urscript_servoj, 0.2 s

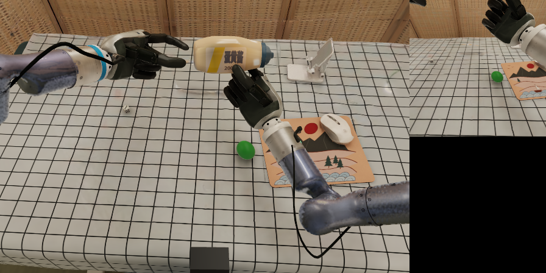R joints 47 -106 15 -75 -73 71 102, 448 -29 299, 16 41 90, 97 9 -22, 36, tips -14 97 115, -32 129 141, -36 80 97, -44 81 71, -62 81 66. L joints -42 -58 -42 -112 2 20 -5, 446 68 315, 3 -100 -1, 94 3 -34, 70, tips 3 84 133, 18 142 147, 22 76 85, 36 79 71, 53 80 66. Camera 8 -1 699, 56 4 -83, 5 -100 -1
servoj([0.8145, -1.8526, 0.2572, -1.3090, -1.2797, 1.2404, 1.7869]) # right
rq_move(167) # right
set_thumb([-0.014, 0.097, 0.115]) # right
set_index([-0.032, 0.129, 0.141]) # right
set_middle([-0.036, 0.080, 0.097]) # right
set_ring([-0.044, 0.081, 0.071]) # right
set_little([-0.062, 0.081, 0.066]) # right
servoj([-0.7382, -1.0122, -0.7361, -1.9481, 0.0399, 0.3498, -0.0862]) # left
rq_move(81) # left
set_thumb([0.003, 0.084, 0.133]) # left
set_index([0.018, 0.142, 0.147]) # left
set_middle([0.022, 0.076, 0.085]) # left
set_ring([0.036, 0.079, 0.071]) # left
set_little([0.053, 0.080, 0.066]) # left

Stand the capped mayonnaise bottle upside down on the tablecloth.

servoj([0.8103, -1.8541, 0.2611, -1.3036, -1.2877, 1.2524, 1.7960]) # right
rq_move(255) # right
set_thumb([-0.014, 0.097, 0.116]) # right
servoj([-0.8173, -1.0307, -0.6819, -1.9626, 0.0758, 0.4238, -0.1650]) # left
rq_move(62) # left
set_index([0.018, 0.141, 0.147]) # left
